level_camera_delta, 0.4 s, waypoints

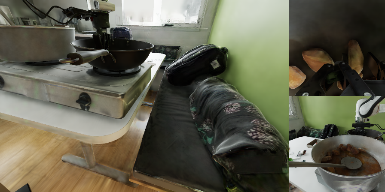R -189 118 597, 0 100 0, 11 0 99, 40. Camera 287, 2 50 87, 100 -5 0

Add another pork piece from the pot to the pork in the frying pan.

R480384508505468500501
